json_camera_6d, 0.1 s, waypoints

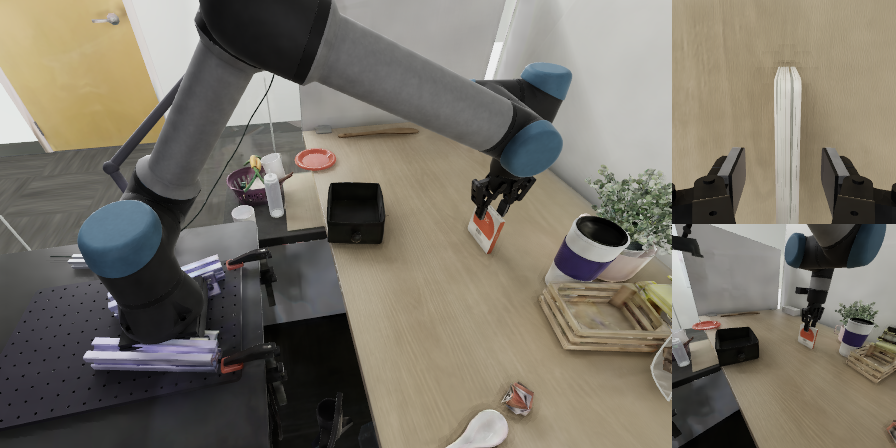R 350 -30 748, -1 75 67, 98 -14 16, 43. Camera 577, 0 -75 -67
{"arm": {"position": [0.350, -0.030, 0.748], "rotation": [-0.212, -0.652, 0.728, 0.977, -0.136, 0.163], "gripper": 0.043}}

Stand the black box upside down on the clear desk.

{"arm": {"position": [0.351, -0.054, 0.727], "rotation": [-0.212, -0.651, 0.729, 0.977, -0.137, 0.162], "gripper": 0.043}}
